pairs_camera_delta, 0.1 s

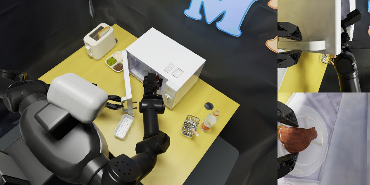R 104 -102 1342, 21 -49 84, 97 20 -13, 66. L -95 67 1169, 94 20 28, -3 86 -50, 23. Camera 1194, -1 -50 -86

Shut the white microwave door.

R: position x=+0 y=-1 z=+4 rotation rx=+0.0 ry=+0.0 rz=-0.1 grip=-40 | L: grip=-23
